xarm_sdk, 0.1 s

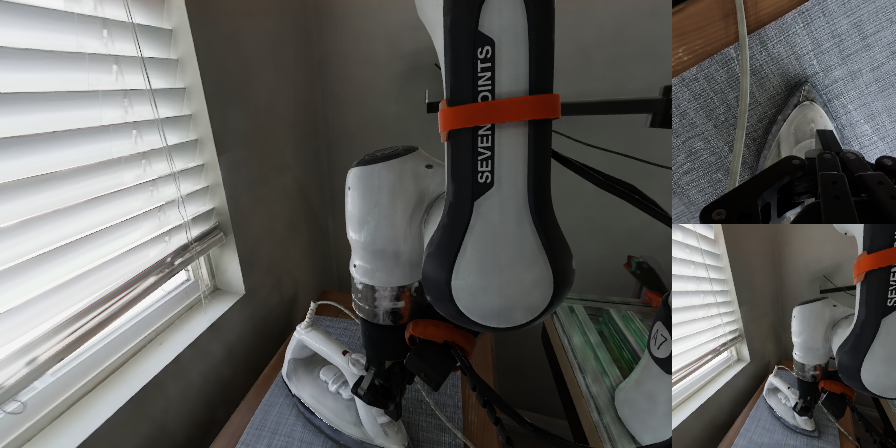R 315 19 92, -1 3 -100, 45 89 2, 1. Camera 256 336 494, 33 -87 -37, -94 -32 -8
arm.set_servo_cartesian([315.0, 18.8, 92.0, 178.8, -1.3, 153.1])
arm.set_gripper_position(5)

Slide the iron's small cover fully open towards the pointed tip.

arm.set_servo_cartesian([314.9, 13.5, 81.4, 178.3, -1.3, 153.5])
arm.set_gripper_position(0)
